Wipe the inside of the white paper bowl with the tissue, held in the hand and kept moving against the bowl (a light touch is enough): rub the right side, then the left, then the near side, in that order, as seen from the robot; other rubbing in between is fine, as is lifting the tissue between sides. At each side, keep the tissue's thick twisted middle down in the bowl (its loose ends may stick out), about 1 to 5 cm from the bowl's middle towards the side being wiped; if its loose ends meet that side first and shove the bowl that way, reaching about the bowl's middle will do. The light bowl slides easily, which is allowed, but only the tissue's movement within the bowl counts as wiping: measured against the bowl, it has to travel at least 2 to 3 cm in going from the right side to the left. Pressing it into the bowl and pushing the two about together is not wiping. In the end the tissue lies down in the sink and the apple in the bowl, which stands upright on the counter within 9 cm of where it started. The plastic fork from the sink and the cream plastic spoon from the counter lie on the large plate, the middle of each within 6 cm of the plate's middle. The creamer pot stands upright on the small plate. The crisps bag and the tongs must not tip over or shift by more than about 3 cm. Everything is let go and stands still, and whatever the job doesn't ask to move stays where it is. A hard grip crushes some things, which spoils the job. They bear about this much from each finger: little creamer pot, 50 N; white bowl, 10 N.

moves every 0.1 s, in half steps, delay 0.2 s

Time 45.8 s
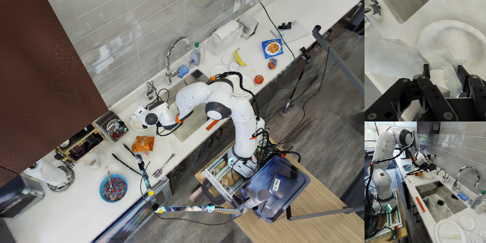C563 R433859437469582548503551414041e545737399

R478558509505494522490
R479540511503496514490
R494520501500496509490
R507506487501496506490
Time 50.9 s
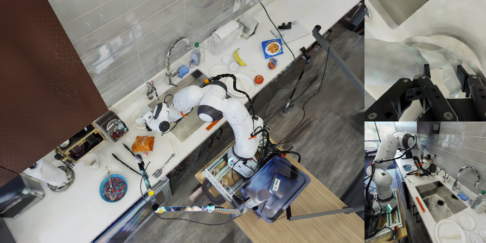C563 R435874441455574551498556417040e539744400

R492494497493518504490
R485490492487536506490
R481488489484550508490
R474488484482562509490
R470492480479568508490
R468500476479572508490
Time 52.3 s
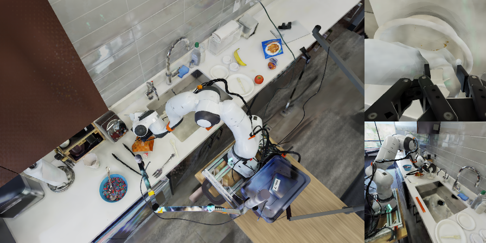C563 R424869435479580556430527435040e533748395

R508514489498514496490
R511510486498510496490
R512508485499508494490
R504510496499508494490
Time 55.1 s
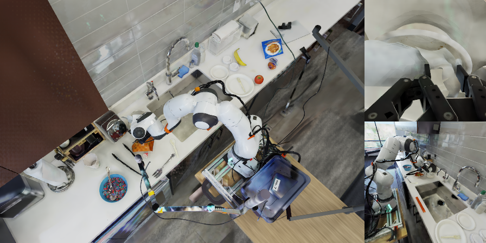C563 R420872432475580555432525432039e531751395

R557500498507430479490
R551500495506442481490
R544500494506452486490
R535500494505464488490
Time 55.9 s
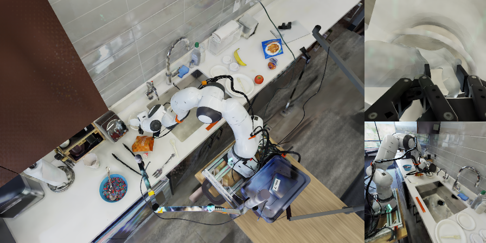C563 R427872432458580543477536410039e537745399

R545500504
R527498495
R509500487
R500500482
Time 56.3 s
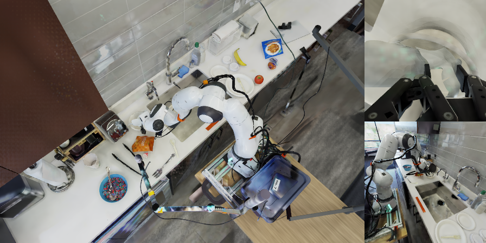C563 R430872432458580542481538409039e538744399

R495502480
R508504489
R521506498
R531506504
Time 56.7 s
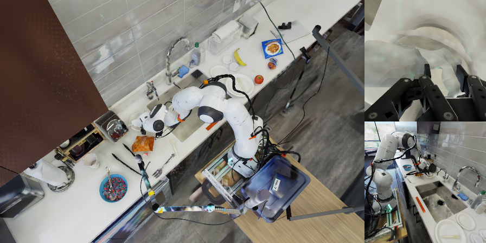C563 R430871431457580542481537409039e538744398

R537506506
R524504499
R509500491
R499500485
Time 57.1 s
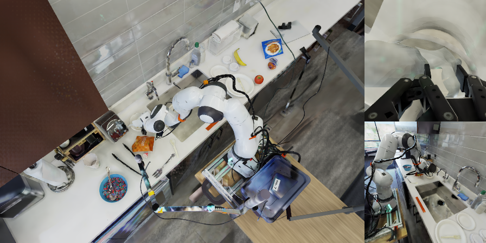C563 R431872431458580542481538409039e539743398

R493500481
R499502485
R505504493
R513508498
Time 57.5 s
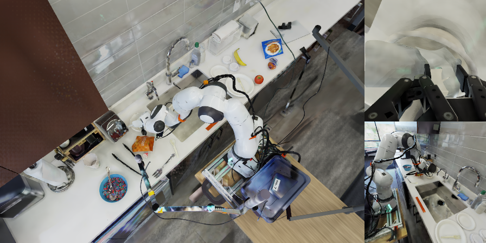C563 R431872430457580542481537409039e539743398

R519510502
R521510501
R521510503
R520510504
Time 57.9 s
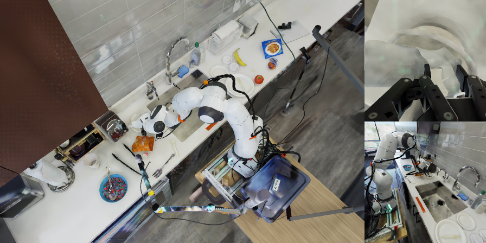C563 R431872429457580541481537409039e539743398

R517508503
R517506503
R516506501
R516506501
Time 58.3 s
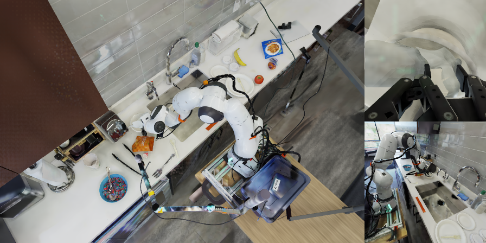C563 R432873429458580542481537409039e539743398

R514504502
R511502504
R508502503
R506502504
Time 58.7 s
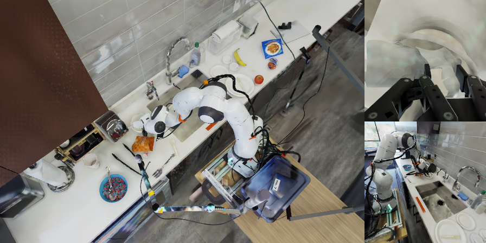C563 R432873429458581541481537409039e539743398

R503500501
R502500499
hold
hold
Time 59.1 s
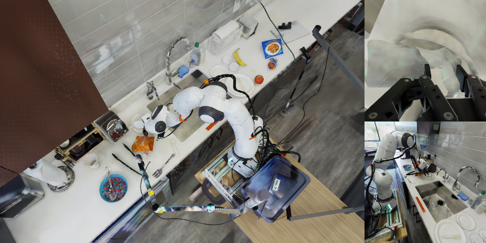C563 R434873429458581542481537409039e539743398

hold
hold
hold
hold
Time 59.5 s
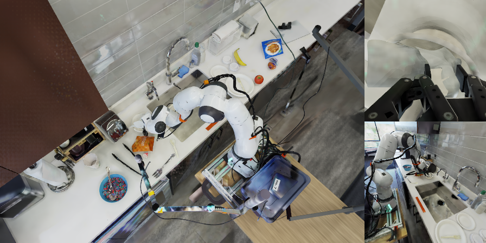C563 R434873429459581542481537409039e539742398

R505484493
R512468485
R515432486
R517398489
R530384496
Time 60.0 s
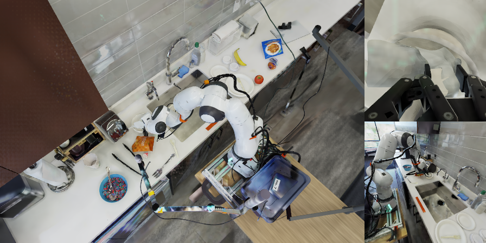C563 R434872428458581542481537409039e541741398

R544384503498498496490
R581418506490500489490
R614448508481502480490
R647484511472504476490
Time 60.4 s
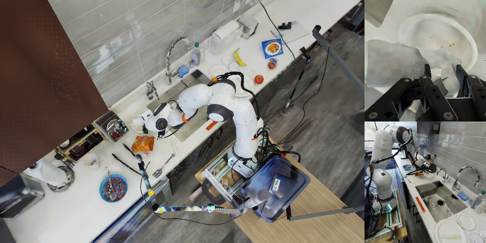C563 R437857427458581541480536409038e550733395

R667502512467504474490
R673520523465504475490
R669530534463504476490
R656542552464504478490
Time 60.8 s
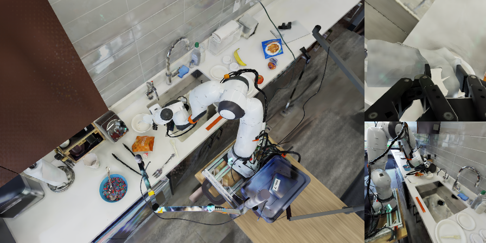C563 R458856429473591532480527406038e562726394

R641552566465504480490
R621574576466506477490
R605592579467508474490
R573620569472506480490
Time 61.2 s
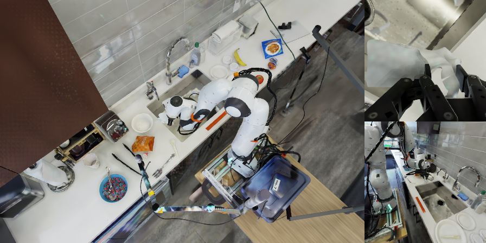C563 R484865436488598515479512403038e569723396

R544646561479504488490
R514668551487502496490
R495682547492500502490
R479674542
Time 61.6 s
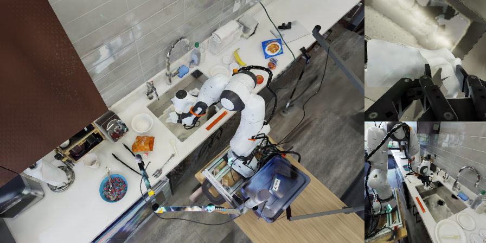C563 R501881443501600502475502403038e566728406

R471662537
R463630534504500504490
R463602534507500505490
R463572537507500505490
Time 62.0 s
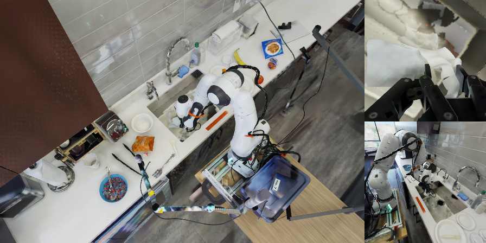C563 R504904444502600497476497403038e555741419

R468552539509502504490
R471536541509502504490
R475528539509502504490
R476520537507502505490
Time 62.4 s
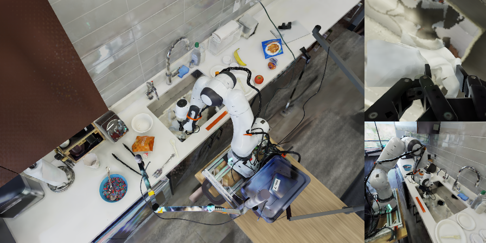C563 R503914444502600496477497403038e548750423

R476518537507502505490
R478518536507502505530
R478518536507502505530
R478518536507502505530
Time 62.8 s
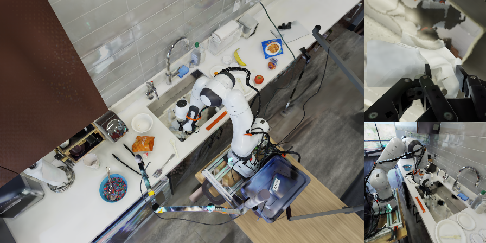C563 R502915444503600496477497403038e547751423

R478518536507502505522
R481514530506502504513
R488510520
R493504508
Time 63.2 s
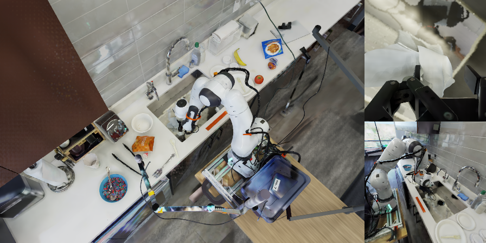C563 R501916447501600498476498403066e546752424

hold
R501496497
R504494498
R504494498
